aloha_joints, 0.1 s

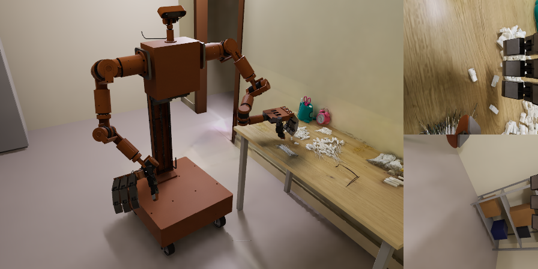R joints 109 -80 -140 -44 -98 93 150, 505 -447 17, 58 15 -80, -16 98 7, 114, tips -129 -30 147, -226 -162 111, -205 -196 107, -176 -221 95. L joints -119 -68 -29 83 52 -124 83, 483 524 54, 8 -8 -99, -48 87 -11, 69, tips -134 56 132, -162 133 128, -139 161 124, -112 186 115. Torso joints 584. Base. Camera 1590 -904 987, -72 51 -47, 58 81 0
[-2.069, -1.185, -0.498, 1.457, 0.901, -2.162, 1.456, 0.57, -0.134, 0.056, 0.132, -0.162, 0.133, 0.128, -0.139, 0.161, 0.124, -0.112, 0.186, 0.115, 1.905, -1.391, -2.443, -0.774, -1.709, 1.631, 2.626, 1.00, -0.129, -0.030, 0.147, -0.226, -0.162, 0.111, -0.205, -0.196, 0.107, -0.176, -0.221, 0.095, 0.584, 0.000, 0.000, 0.000]

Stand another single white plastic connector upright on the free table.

[-2.027, -1.081, -0.432, 1.568, 0.920, -2.073, 1.523, 0.56, -0.134, 0.056, 0.131, -0.162, 0.133, 0.128, -0.139, 0.161, 0.124, -0.112, 0.185, 0.116, 1.905, -1.391, -2.443, -0.774, -1.709, 1.631, 2.626, 1.00, -0.129, -0.030, 0.147, -0.225, -0.162, 0.112, -0.205, -0.196, 0.107, -0.176, -0.221, 0.095, 0.584, 0.000, 0.000, 0.000]
